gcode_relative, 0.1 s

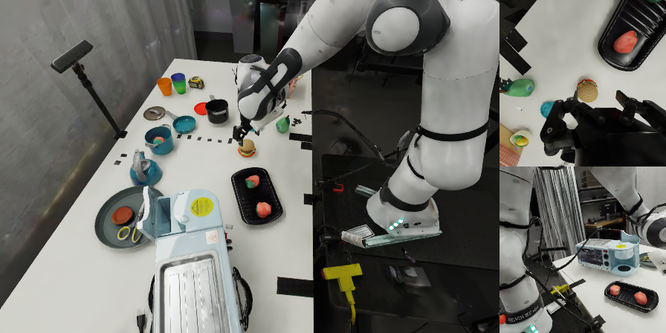R 504 -249 110, 1 0 -100, 63 78 1, 88. Camera 411 467 823, 8 -63 -78, -99 -13 0

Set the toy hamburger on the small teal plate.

G91 G1 X0.7 Y-3.3 Z0.1 A0.0 B0.0 C0.0 S88.4
